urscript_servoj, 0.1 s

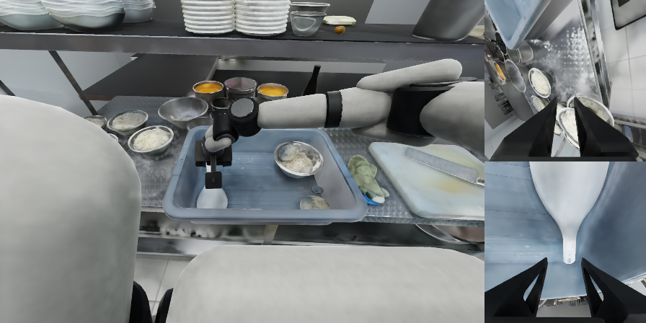R joints -74 12 -79 -98 -41 -11 -67, 443 149 103, 32 12 -94, -11 99 9, 56. L joints -56 117 -67 -107 -15 -41 -20, 344 445 195, 50 -23 -84, -77 34 -54, 27. Torso joints 629. Base. Camera 64 60 506, 70 0 -72, 1 -100 1
servoj([-1.2859, 0.2140, -1.3837, -1.7154, -0.7070, -0.1841, -1.1702]) # right
rq_move(96) # right
servoj([-0.9806, 2.0428, -1.1681, -1.8652, -0.2537, -0.7192, -0.3415]) # left
rq_move(177) # left
set_torso([0.629])
set_base([0.000, 0.000, 0.0000])

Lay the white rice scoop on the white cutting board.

servoj([-1.2713, 0.1740, -1.4033, -1.6913, -0.7509, -0.1914, -1.1479]) # right
rq_move(97) # right
servoj([-0.9818, 2.0428, -1.1661, -1.8661, -0.2537, -0.7192, -0.3415]) # left
rq_move(175) # left
set_base([0.000, 0.000, -0.0006])
